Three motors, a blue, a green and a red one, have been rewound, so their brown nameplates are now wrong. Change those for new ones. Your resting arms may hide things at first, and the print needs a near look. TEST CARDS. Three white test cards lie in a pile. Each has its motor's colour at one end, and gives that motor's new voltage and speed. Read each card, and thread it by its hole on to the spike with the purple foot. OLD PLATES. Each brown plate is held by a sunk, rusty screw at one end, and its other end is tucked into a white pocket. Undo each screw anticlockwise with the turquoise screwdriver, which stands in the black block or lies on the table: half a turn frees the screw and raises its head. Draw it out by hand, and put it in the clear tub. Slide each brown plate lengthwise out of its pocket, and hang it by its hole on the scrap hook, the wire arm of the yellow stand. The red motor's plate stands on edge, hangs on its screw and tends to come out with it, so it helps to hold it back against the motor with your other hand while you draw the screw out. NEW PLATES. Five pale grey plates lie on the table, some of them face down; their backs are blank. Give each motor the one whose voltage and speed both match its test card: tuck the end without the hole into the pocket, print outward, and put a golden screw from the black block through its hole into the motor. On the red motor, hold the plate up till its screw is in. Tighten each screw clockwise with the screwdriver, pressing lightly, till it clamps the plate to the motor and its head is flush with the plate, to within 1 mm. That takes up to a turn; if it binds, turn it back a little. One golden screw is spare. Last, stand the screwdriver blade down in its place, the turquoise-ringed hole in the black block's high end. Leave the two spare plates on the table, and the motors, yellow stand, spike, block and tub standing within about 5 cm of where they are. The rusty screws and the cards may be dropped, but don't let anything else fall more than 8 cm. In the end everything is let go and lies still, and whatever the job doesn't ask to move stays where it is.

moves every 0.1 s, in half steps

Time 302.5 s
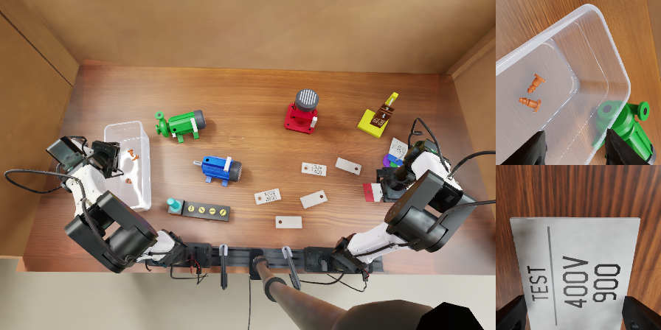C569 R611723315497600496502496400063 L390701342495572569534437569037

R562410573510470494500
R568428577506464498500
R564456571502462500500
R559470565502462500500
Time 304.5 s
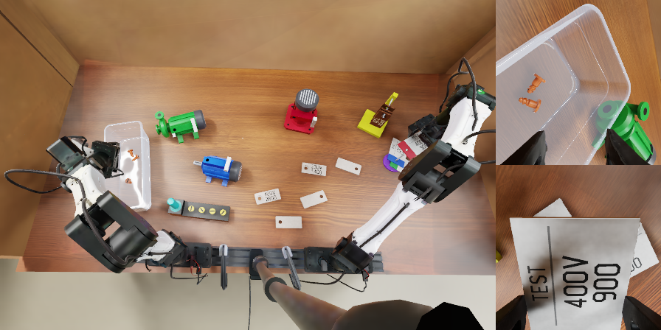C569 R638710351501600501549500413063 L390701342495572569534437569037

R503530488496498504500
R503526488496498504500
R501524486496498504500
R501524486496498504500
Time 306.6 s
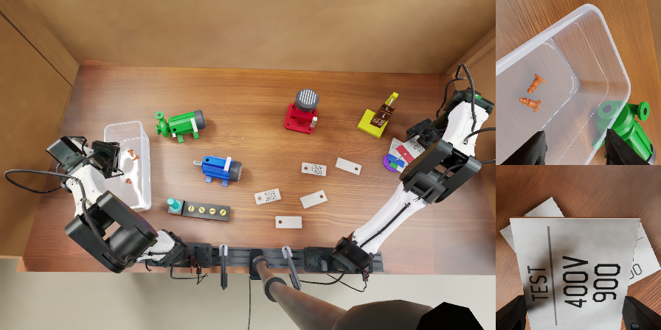C569 R639714349500600499551500414063 L390701342495572569534437569037

R498506500
R498510498
R498510498
R498510498
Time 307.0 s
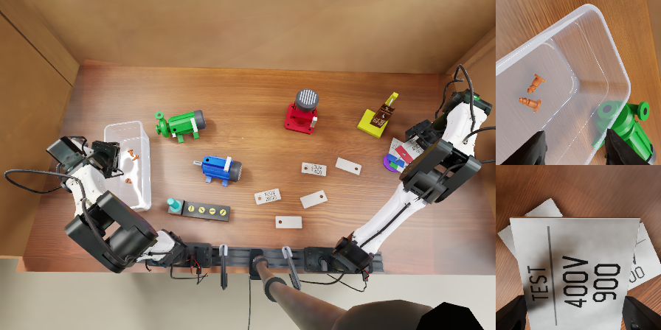C569 R639716349499600499551500414063 L390701342495572569534437569037

R498508500
R498506500
R498504498
R498502498
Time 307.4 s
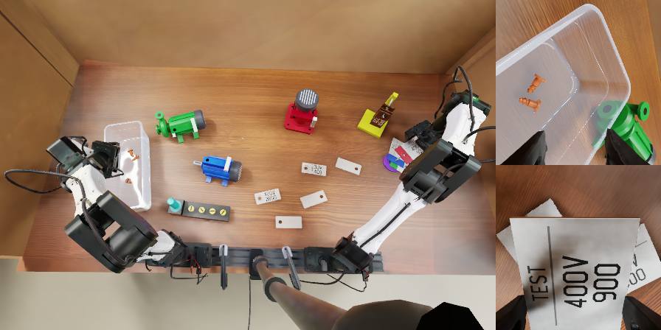C569 R639716349499600499551500414063 L390701342495572569534437569037

hold
hold
hold
hold
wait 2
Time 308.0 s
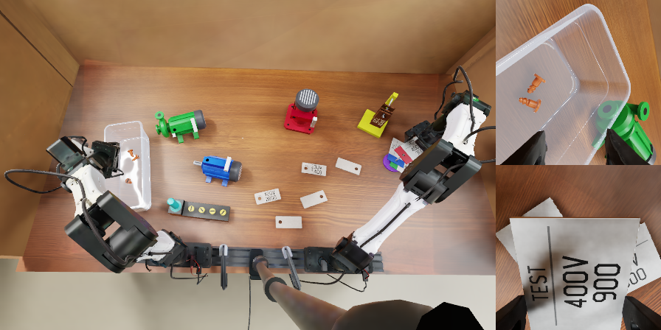C569 R639717349499600500551500414063 L390701342495572569534437569037

hold
R500514500
R500526500
R498532498
R498528498
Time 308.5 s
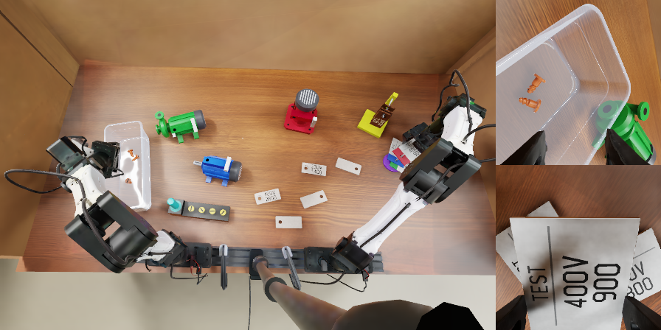C569 R639721349499600500551501414063 L390701342495572569534437569037

R498526498
R498518498
R498516498
R500516500
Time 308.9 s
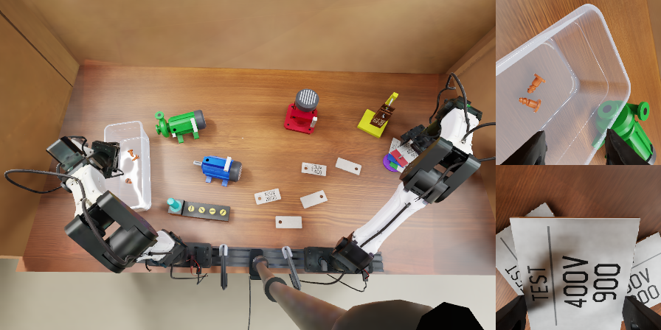C569 R639724349499600500551501414063 L390701342495572569534437569037

R500518500
R498520500
R498518498
R498512498
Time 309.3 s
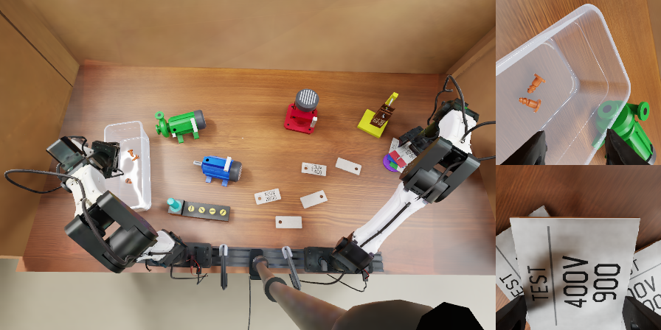C569 R639726349499600500551501414063 L390701342495572569534437569037

R498506500
hold
hold
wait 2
R500500500500500500517 L527496489498514506500
